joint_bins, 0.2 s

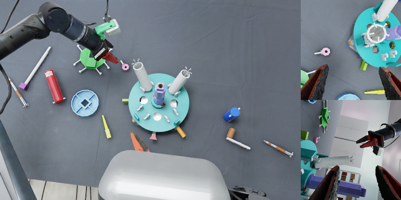R joints -29 166 -43 -145 -73 -45, 263 75 183, 83 55 -6, -6 19 98, 41. L joints -40 141 -97 -24 65 18, 522 184 211, 0 -55 -83, -83 -46 31, 59. Camera 159 23 1027, 26 3 -96, 10 -99 0

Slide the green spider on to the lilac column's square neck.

128 128 128 128 128 128 128 136 135 112 152 138 88 184
